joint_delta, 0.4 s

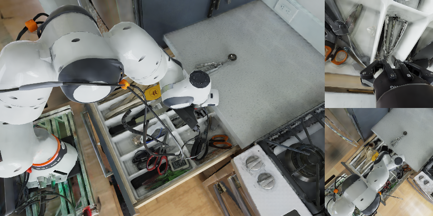R joints -3 37 2 -117 14 163 -32, 617 0 -123, 13 9 -99, -30 95 5, 27. Camera 299 -345 783, 18 41 -89, 92 -39 1

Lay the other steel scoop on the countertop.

R495534506533502506496501
